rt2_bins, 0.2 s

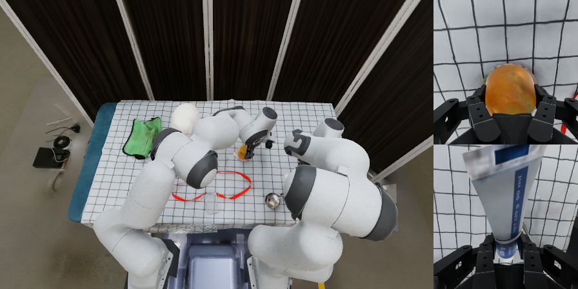R 380 -388 131, -12 9 -99, -99 -11 11, 28. L 518 -151 38, -2 19 -98, -100 1 3, 59. Camera -116 -35 1184, 50 3 -86, 6 -100 0

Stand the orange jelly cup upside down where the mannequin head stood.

0 131 128 129 123 128 121 254 127 148 129 128 128 128 198
